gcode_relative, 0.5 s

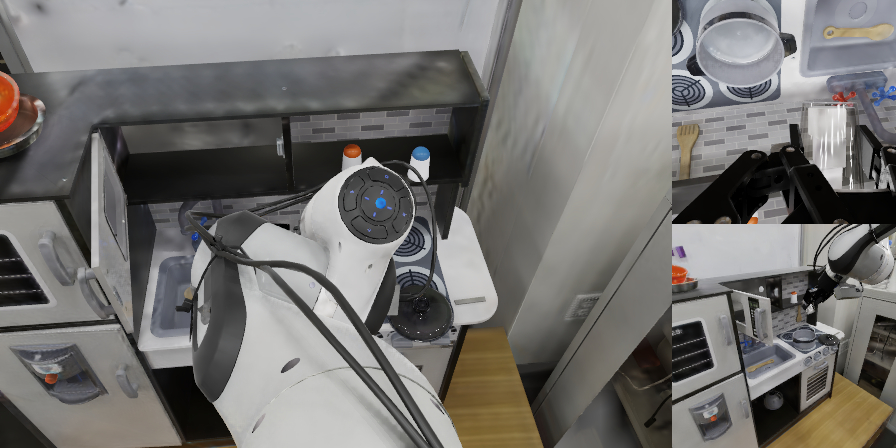R 660 -64 249, 59 9 -80, 8 98 17, 43. Camera 142 0 858, 66 -13 -74, -18 -98 0

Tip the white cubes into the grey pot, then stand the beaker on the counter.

G91 G1 X36.2 Y-20.3 Z-26.7 A4.5 B-4.4 C8.8 S3.2
